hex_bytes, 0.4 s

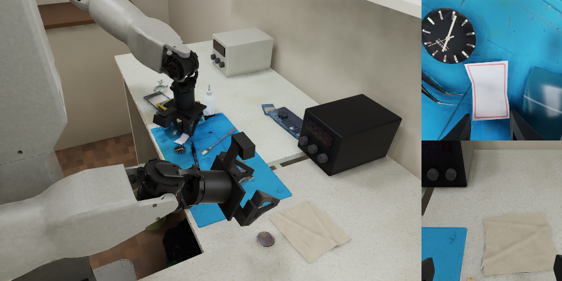R 97 453 438, 84 38 38, 41 0 -91, 89. L -69 563 766, 1 100 0, -80 1 60, 30. Camera 583, 0 61 79, 100 0 0

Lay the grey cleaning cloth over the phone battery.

7BD84E88280D72C7E702F7EB7FE7617FF7F68028AA
